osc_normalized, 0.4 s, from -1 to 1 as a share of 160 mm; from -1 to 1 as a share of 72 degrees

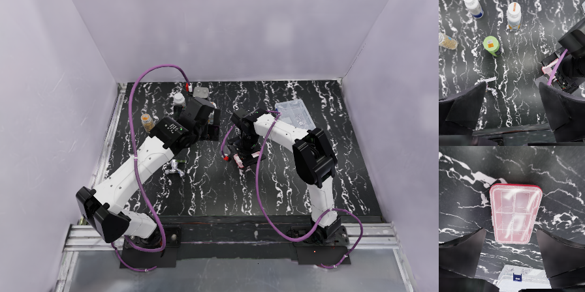R 322 -71 36, -10 14 -99, 88 47 -2, 85. L 303 123 264, 75 -7 -65, -11 -99 -2, 86. Camera -162 48 952, 50 1 -87, -1 -100 -2

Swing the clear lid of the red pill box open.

[-0.062, -0.035, 0.117, 0.123, -0.004, -0.196, -0.65, 0.003, -0.033, -0.054, -0.014, -0.014, -0.053, -1.00]
